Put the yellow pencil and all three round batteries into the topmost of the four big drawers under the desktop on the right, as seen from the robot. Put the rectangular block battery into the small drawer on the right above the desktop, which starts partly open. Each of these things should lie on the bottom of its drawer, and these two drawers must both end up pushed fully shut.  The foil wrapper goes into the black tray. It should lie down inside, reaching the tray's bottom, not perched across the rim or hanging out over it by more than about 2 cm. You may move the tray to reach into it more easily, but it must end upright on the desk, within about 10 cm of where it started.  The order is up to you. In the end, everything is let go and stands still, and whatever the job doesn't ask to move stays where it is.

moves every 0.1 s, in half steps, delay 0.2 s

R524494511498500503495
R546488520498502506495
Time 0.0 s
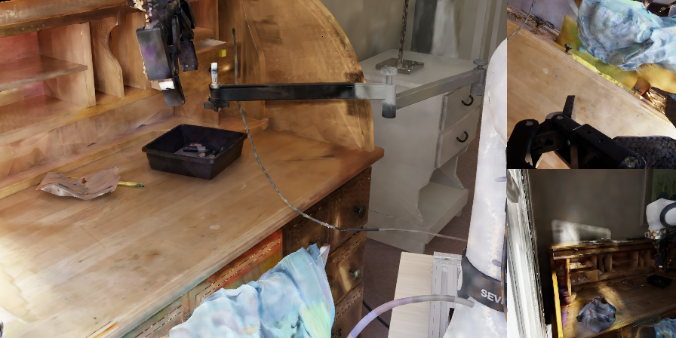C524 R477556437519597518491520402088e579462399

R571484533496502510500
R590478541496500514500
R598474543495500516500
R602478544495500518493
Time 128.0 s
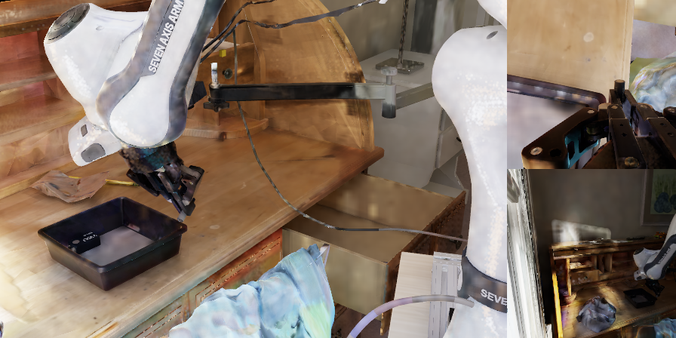C524 R476611467536585538585487449009e526475394

R584474539531512477491
R587478541531512477491
R589480542528512478491
R588482544528510478491
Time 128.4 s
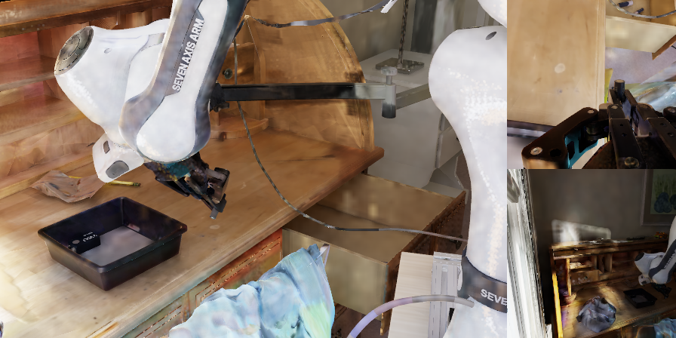C524 R489611470547577544581483444009e525476391

R565480539524508485491
R562480540521508485491e491508492
R566480542521508485491
R575482546521510485491
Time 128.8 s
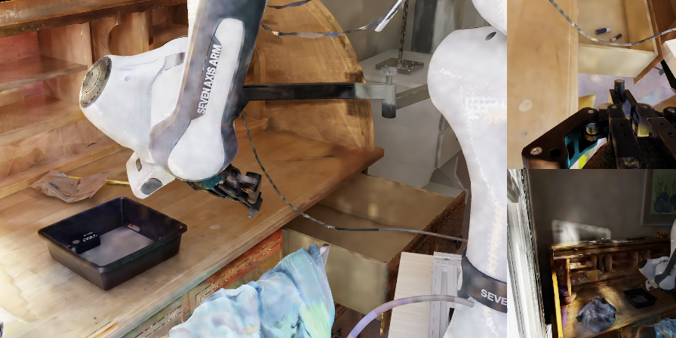C524 R503612474556567548577478440009e522478388

R561484541519510488491
R562486544516510489491
R564488548516508489491
R573492553516508489491
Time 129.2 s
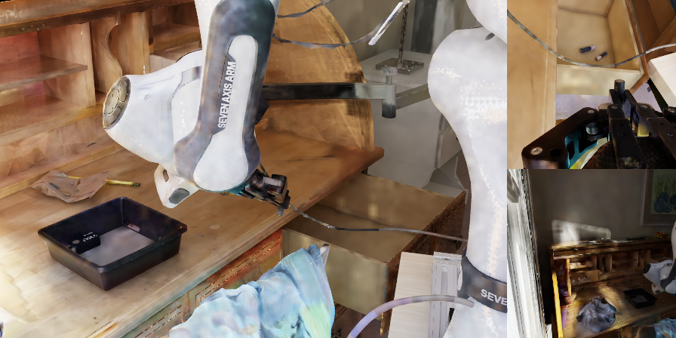C524 R513613477563561548573476436009e520480387

R556490550517506492491
R555496552516504494491
R557500555515504495491e476518515
R567504559515504495491e472522522
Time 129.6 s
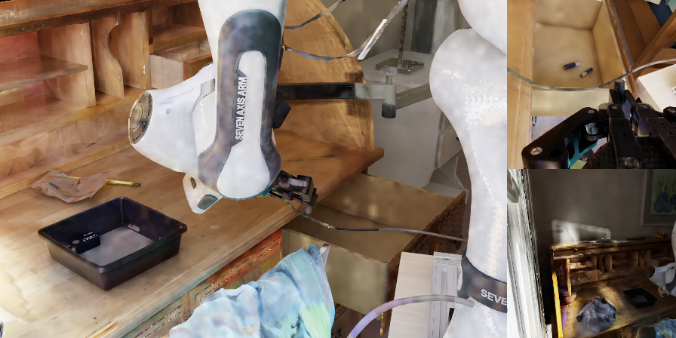C524 R526614482569555548569472433009e516484388

R552502549514504497491
R552508549510504499491
R550514551510502499491
R558520558509500501491
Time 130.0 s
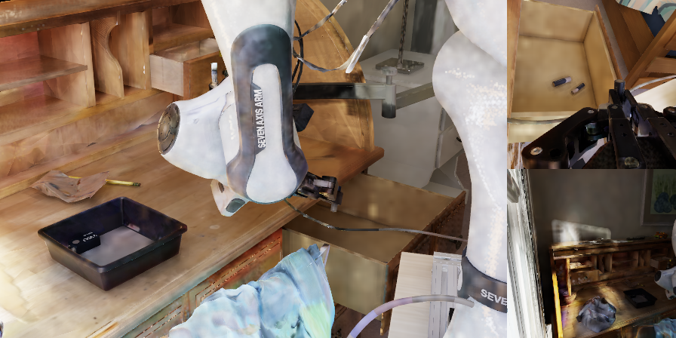C524 R535616487571552547566471431009e513487390

R546516551511500502491
R546522555508500505491
R542530560506498509491
R546538565504496512491
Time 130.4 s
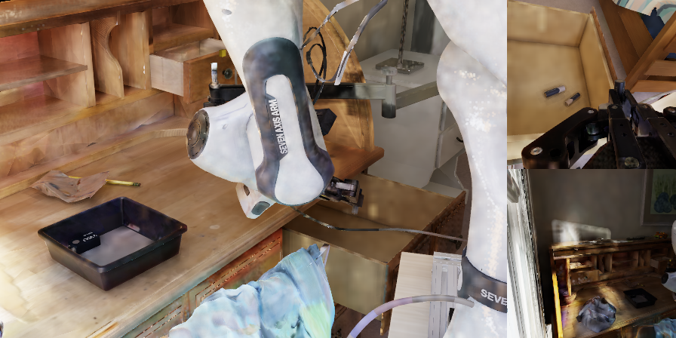C524 R545620492572552547566471431009e508491394

R534528555505498510491
R527536558502494515491
R520546562499490523491
R511538554499492521491
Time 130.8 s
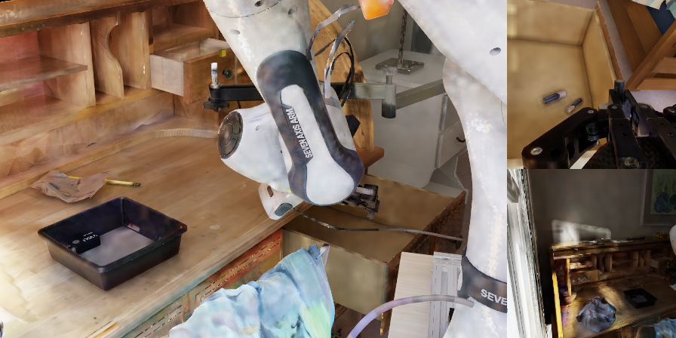C524 R553626498568557547569473432009e504496400

R515546559496492526491e479542574
R507554564493490533491
R500544557493490529491
R501550562493494533491
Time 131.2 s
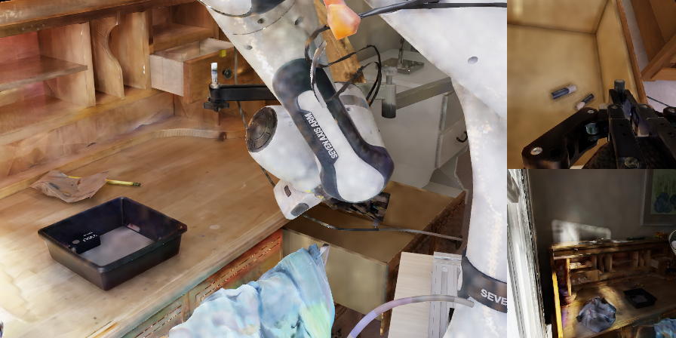C524 R555634503557568547576479438009e500503409

R497560564490494539491
R488568556488500545491
R489574547484506547491
R481568533483516546491
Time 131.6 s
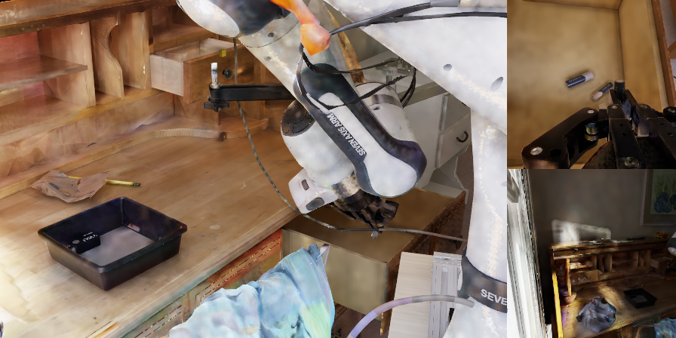C524 R556643508541580543580491441009e501509423

R472558522483522546491
R463546514483528546491
R454532509485532545491
R455522512489530540491
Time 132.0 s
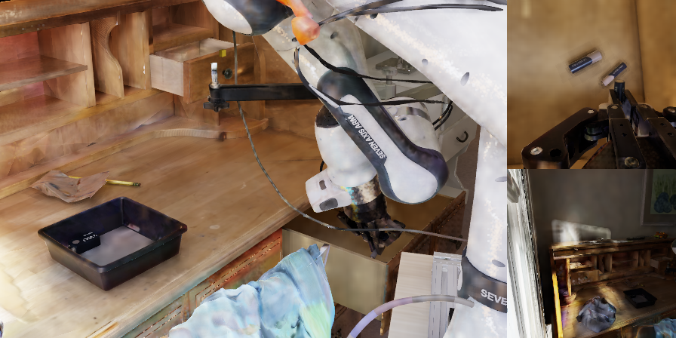C524 R557656507527591530575500434009e509511443

R461516516492526535491
R472520522497518524491
R481526526499512516491
R486528526501508510491e529516533
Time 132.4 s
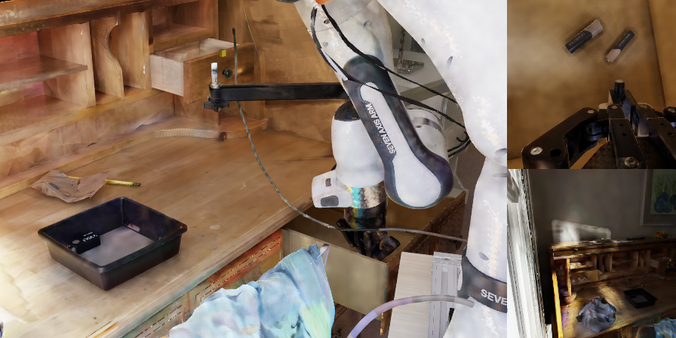C524 R553662506514597521565507424009e522508456

R488524526501506506491e520516525
R493524526
R500522531
R503520533
